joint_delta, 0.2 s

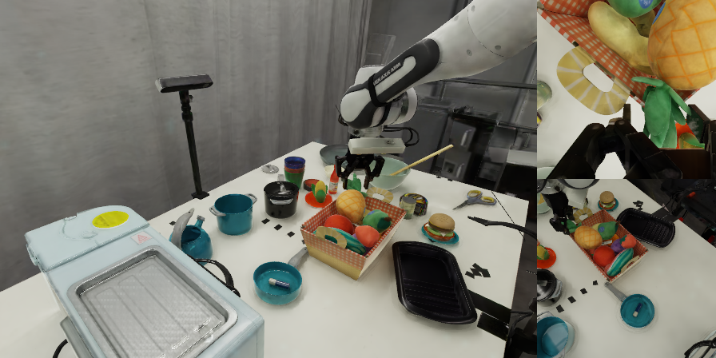R joints -9 50 -16 -83 17 131 19, 669 -265 122, 0 0 -100, 75 66 0, 61. Camera 355 531 563, 57 -69 -46, -77 -64 1

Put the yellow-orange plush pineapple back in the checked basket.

R502486496497495488504499
